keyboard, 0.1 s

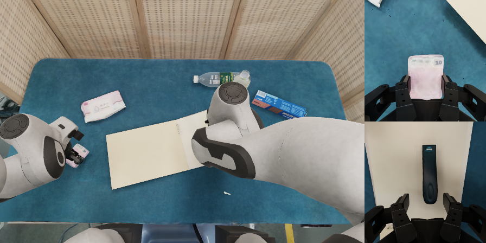R 133 794 255, 2 100 1, 31 0 -95, 56. L -386 825 177, 0 100 0, 83 0 -56, 45. Camera 883, 2 93 36, 100 -2 0

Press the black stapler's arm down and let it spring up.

L> x40
